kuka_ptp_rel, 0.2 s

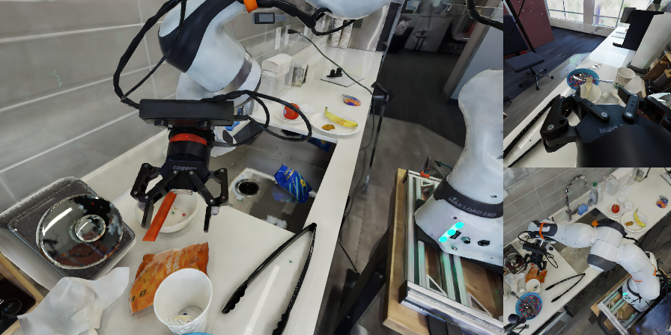R joints 47 33 -25 -101 78 98 45, 471 475 372, -42 79 -45, 88 48 3, 88. Camera 272 637 677, 35 -72 -60, -88 -48 6

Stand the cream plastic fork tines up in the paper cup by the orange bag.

PTP_REL {A1 -0.05, A2 0.10, A3 0.03, A4 0.14, A5 -0.15, A6 -0.17, A7 0.22}
GRIP(88.2)
